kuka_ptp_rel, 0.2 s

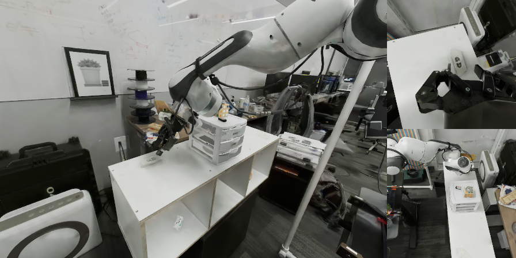R joints 12 59 5 -73 38 147 91, 780 270 361, 24 49 -84, 94 -33 8, 67. Camera 267 523 687, 70 -60 -38, -63 -77 6

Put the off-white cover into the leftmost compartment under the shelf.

PTP_REL {A1 -0.16, A2 0.06, A3 0.23, A4 -0.01, A5 0.01, A6 0.17, A7 -0.22}
GRIP(67.1)
